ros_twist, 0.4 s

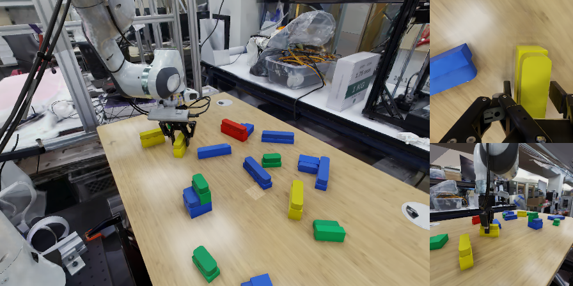R 487 300 37, -1 0 -100, -73 69 1, 51. Camera 224 -384 508, 44 71 -56, 83 -55 -5

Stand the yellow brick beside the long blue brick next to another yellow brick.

twist: {linear: {x: 0.000, y: 0.001, z: 0.000}, angular: {x: 0.00, y: 0.00, z: 0.00}}
gripper: {position: 0.048}
